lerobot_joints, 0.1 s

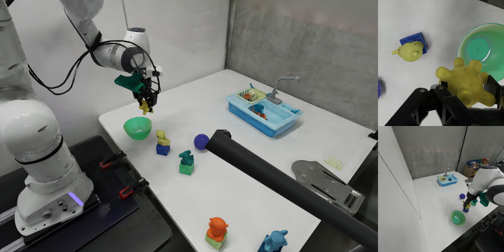R joints 8 6 16 -145 0 151 9, 413 194 224, -3 2 -100, -27 96 3, 55. Camera 62 -545 752, 50 60 -63, 77 -64 0
{"j1.pos": 8.0, "j2.pos": 6.2, "j3.pos": 16.2, "j4.pos": -145.5, "j5.pos": 0.2, "j6.pos": 150.7, "j7.pos": 9.4, "grip.pos": 62}

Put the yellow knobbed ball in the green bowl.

{"j1.pos": 12.9, "j2.pos": 10.1, "j3.pos": 17.0, "j4.pos": -144.0, "j5.pos": -5.4, "j6.pos": 153.8, "j7.pos": 21.0, "grip.pos": 17}
